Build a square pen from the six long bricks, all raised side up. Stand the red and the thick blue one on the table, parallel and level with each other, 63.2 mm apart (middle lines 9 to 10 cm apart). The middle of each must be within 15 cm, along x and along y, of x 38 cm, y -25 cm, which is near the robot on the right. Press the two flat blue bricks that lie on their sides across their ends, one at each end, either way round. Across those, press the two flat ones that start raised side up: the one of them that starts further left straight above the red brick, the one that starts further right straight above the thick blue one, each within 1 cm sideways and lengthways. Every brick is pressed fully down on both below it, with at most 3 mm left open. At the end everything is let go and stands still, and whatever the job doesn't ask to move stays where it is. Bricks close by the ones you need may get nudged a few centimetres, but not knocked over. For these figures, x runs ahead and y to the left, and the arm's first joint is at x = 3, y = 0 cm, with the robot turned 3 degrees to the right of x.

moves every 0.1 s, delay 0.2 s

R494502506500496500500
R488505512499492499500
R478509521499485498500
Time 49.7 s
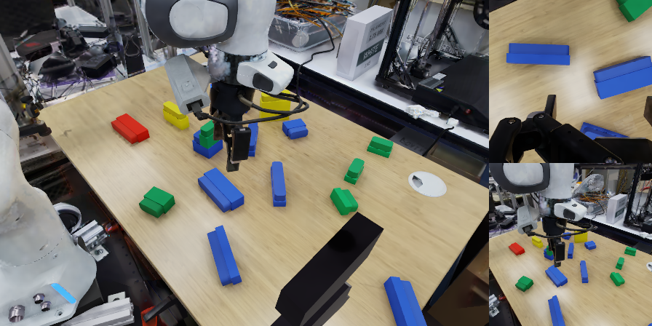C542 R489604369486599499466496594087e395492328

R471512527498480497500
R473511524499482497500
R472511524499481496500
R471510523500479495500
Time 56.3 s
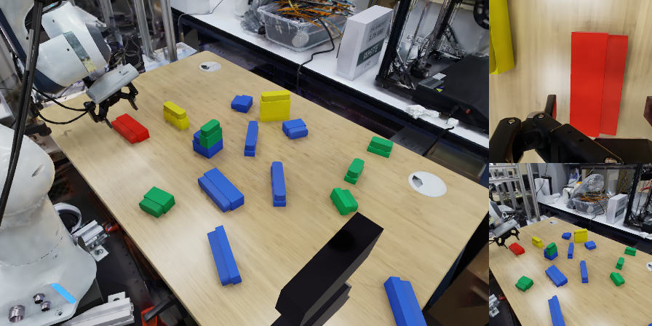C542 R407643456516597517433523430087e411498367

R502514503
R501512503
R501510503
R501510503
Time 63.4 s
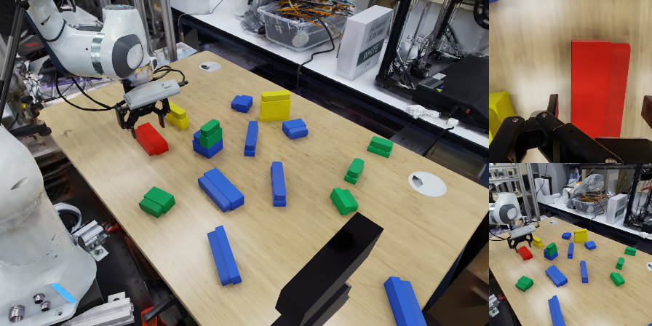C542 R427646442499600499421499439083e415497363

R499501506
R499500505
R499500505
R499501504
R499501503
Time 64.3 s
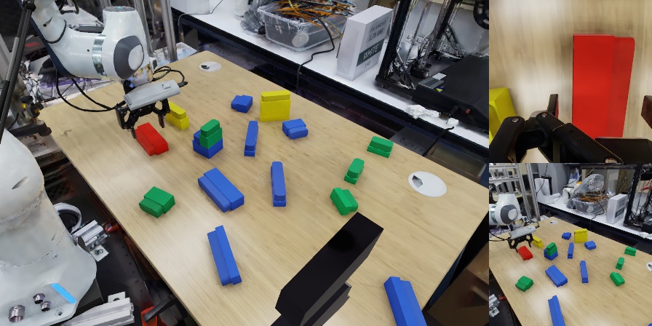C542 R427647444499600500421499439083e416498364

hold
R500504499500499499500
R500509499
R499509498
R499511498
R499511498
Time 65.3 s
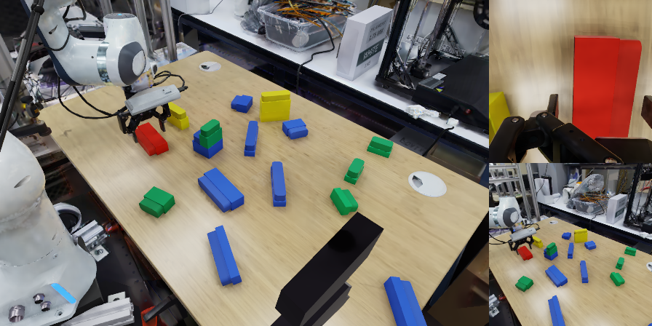C542 R427651444500600500421500438083e419499368

R499507500
R500504501500500500484
R500502501500500500484
R500501501500500500487
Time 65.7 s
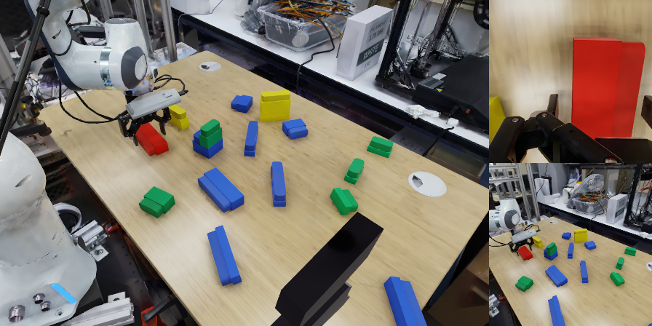C542 R427653443500600500421500438082e420500369

hold
hold
hold
hold
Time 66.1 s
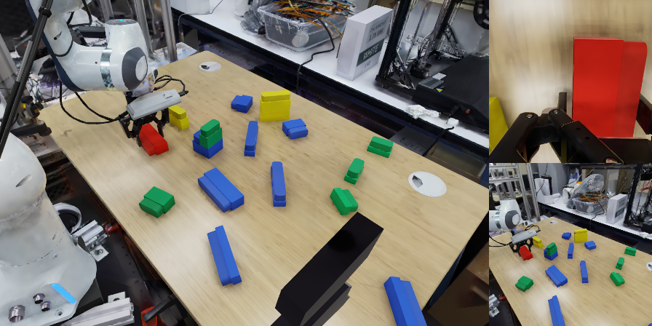C542 R427654444500600500421500438067e420501370

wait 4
R500500500500500500460
R500500500500500500460
R500500500500500500460
R500500500500500500460
R500500500500500500460
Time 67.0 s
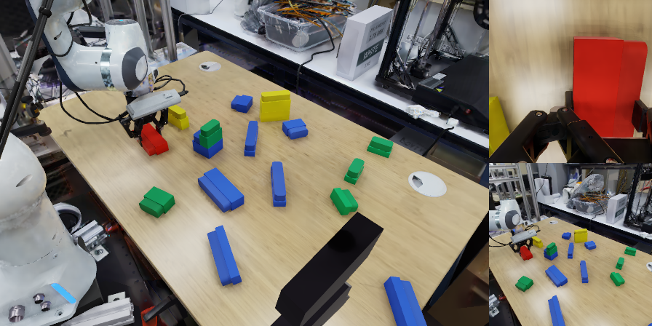C542 R427654444500600500421500438055e420501370

R500500499500500500460
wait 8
R500494499
R500488500
R502474498
R504459496500502500490
R516448484499506500490
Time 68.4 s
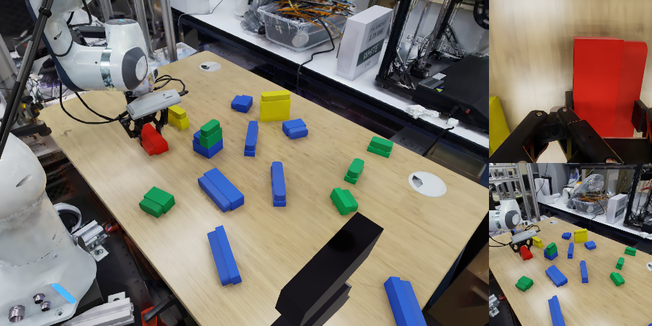C542 R427653444499600501421500439055e419500368

R529442471498510499490
R540441458498513499490
R545443449498516499490
R542451449498515499490
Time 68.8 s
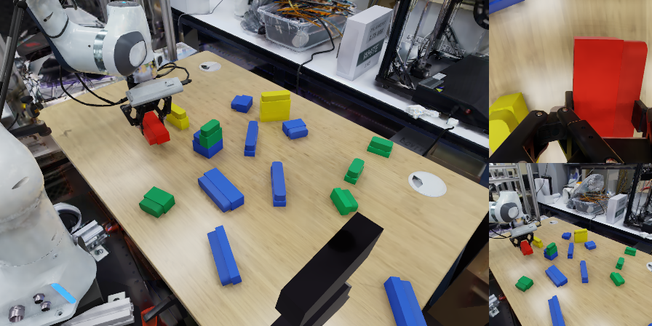C542 R432642444499600501416500446055e414496361

R537459452498514500490
R531465456499512500490
R518476467499508501490
R519484468499507501490
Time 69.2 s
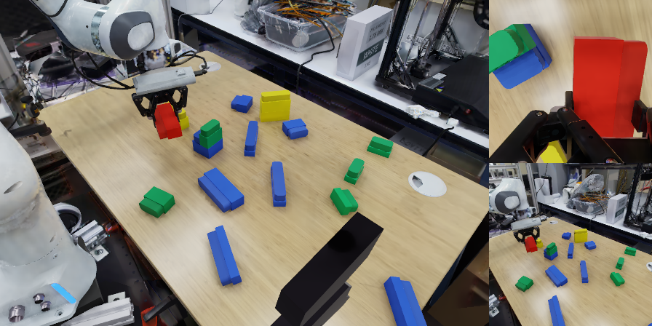C542 R446629433501600501407501462055e405492347

R521490466499508502490
R528493462499510502490
R521494469499508502490
R522494468499508502490
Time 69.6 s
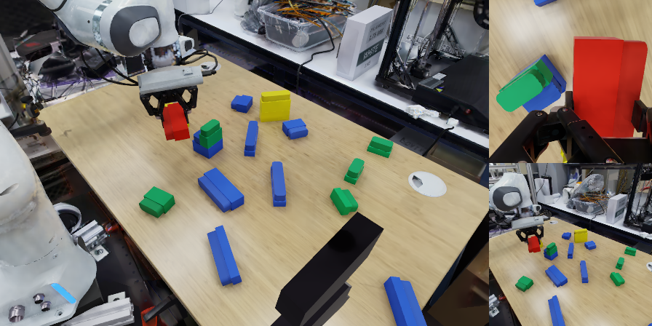C542 R455625424502600501404502474055e402492342

R523495468499508502490
R528495464499510502490
R522495469499508502490
R523495468498508502490
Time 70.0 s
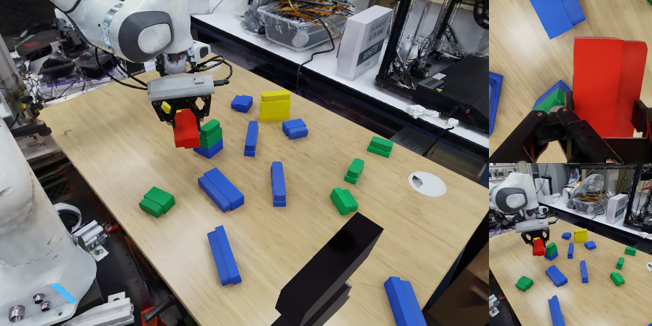C542 R463625418501600501401502483055e402492341

R525495467498508502490
R529496464498509501490
R523496470498507501490
R524497470498507502490
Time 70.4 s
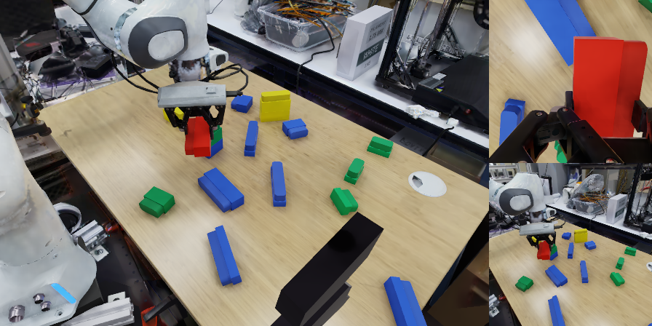C542 R472625410501600501400501494055e403491340

R525497469499508502490
R531498466499510502490
R525498473498508502490
R527499474498508502490
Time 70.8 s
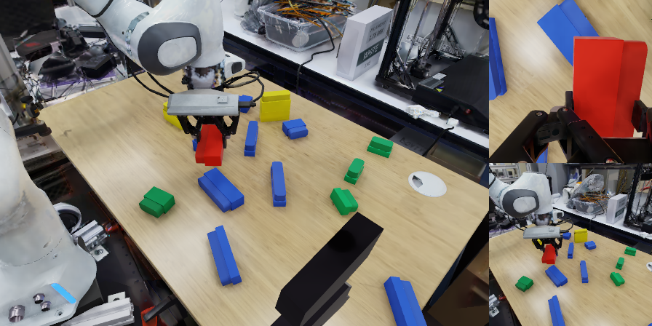C542 R481624401501600501400501506055e405491339

R529499475498509502490
R535499472499511502490
R528499477499509502490
R530500477499509502490
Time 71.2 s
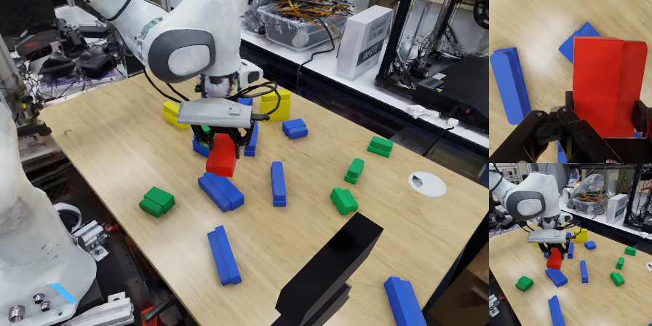C542 R489624394502600501401501515055e406491339

R531500476499510502490
R536500473499511502490
R529500478498509502490
R530500477498509502490
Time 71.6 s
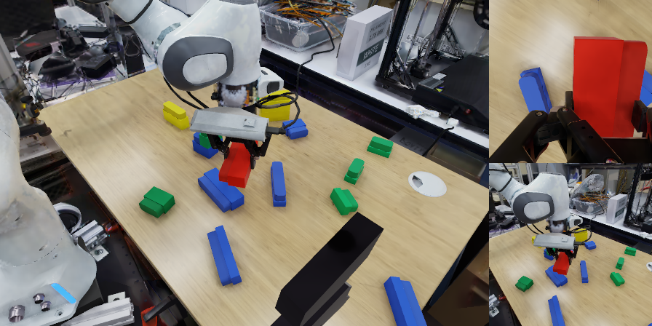C542 R497625386501600501403501525055e410492340

R532500476499510502490
R536500473499512502490
R529499477499510502490
R530500477499510503490
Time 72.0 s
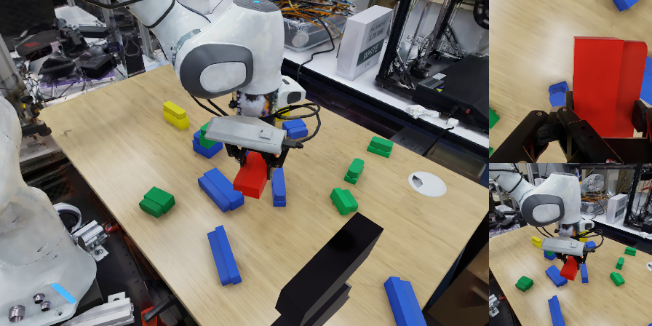C542 R507625379502600501406501535055e415492341

R531501476499511503490
R535501473499512503490
R527501478499509503490
R527507478499510504490
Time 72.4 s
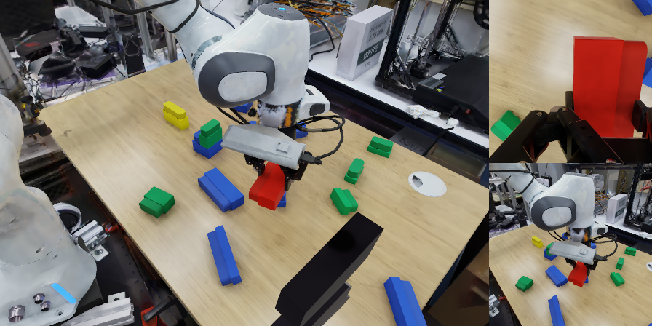C542 R518625370503600501412502547055e422493341

R527512478499511504490
R531517476499512504490
R524514482500509504490
R526518482500510503490
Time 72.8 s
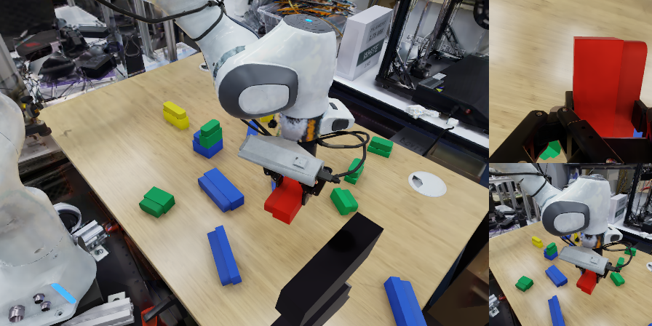C542 R525627364503600500416502555055e428495342

R528521483501511503490
R532524481501513502490
R527520486502510501490
R529522485502510501490
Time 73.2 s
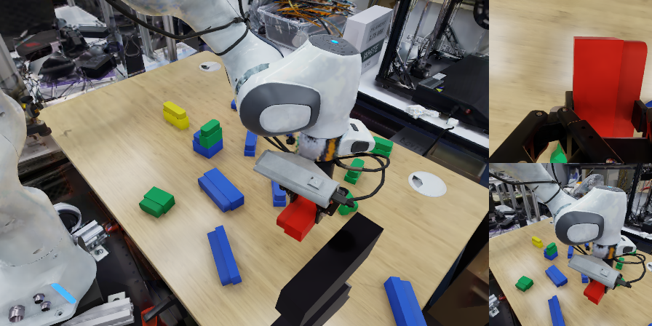C542 R531632357501600498422502563055e436498343

R530523484502511501490
R533525482502513501490
R528521486502510501490
R525522489502509500490
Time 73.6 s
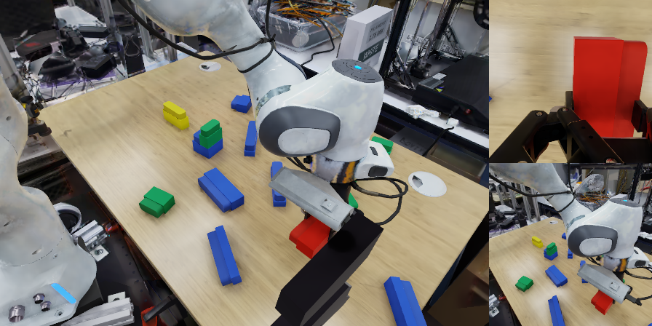C542 R540639350500600498430501572055e445503344

R521522493502507500490
R518521495502506500490
R515518497502505501490
R511516499502504501490
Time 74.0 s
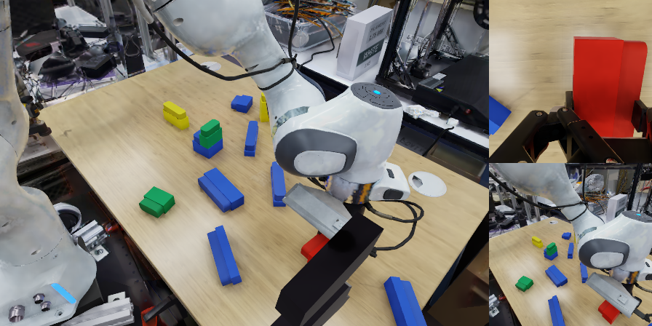C542 R545646346500600498436502577055e452507345

R508513501502503500490
R506511503503502500490
R504509503503502500490
R504508504503501500490
